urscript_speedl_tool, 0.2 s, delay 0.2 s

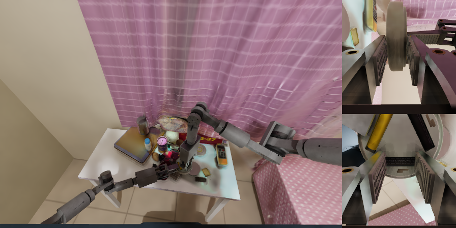R 83 669 337, 0 100 -1, 64 1 76, 31. L 22 696 334, 95 1 32, 0 -100 1, 21. Base. Camera 825, 0 68 73, 100 0 0

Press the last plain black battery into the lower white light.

speedl(in_tool([-0.002, -0.003, 0.022, 0.00, -0.01, -0.02]), a=5) # right
rq_move(153) # right
speedl(in_tool([0.000, 0.000, 0.000, 0.00, 0.00, 0.00]), a=5) # left
rq_move(255) # left
set_base([0.000, 0.000, 0.00])
